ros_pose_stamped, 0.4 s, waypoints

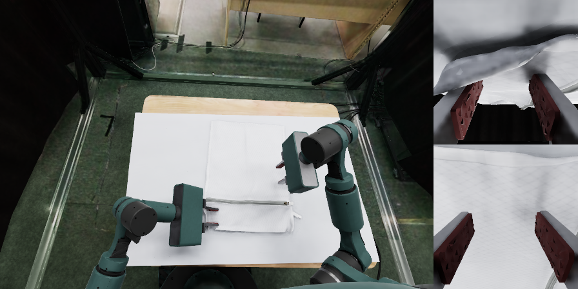R 459 -273 57, 0 11 -99, -99 14 2, 44. L 363 -46 17, -9 -71 -70, 99 -14 2, 33. Base. Head -9 66. Camera 309 -7 684, 40 -11 -91, -14 -99 6
right_pose: {position: {x: 0.4594, y: -0.2728, z: 0.0575}, orientation: {x: -0.653, y: 0.756, z: 0.043, w: 0.034}}
right_gripper: {position: 0.0436}
left_pose: {position: {x: 0.3627, y: -0.0456, z: 0.0170}, orientation: {x: 0.700, y: 0.601, z: -0.288, w: 0.259}}
left_gripper: {position: 0.0331}
base: {forward: 0.0000, left: 0.0000, turn_left: 0.000}
head: {pan: -0.149, tilt: 1.150}

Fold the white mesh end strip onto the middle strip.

right_pose: {position: {x: 0.5786, y: -0.2515, z: 0.0497}, orientation: {x: -0.648, y: 0.757, z: 0.072, w: 0.041}}
right_gripper: {position: 0.0482}
left_pose: {position: {x: 0.3480, y: -0.0429, z: 0.0169}, orientation: {x: 0.700, y: 0.601, z: -0.287, w: 0.257}}
left_gripper: {position: 0.0319}
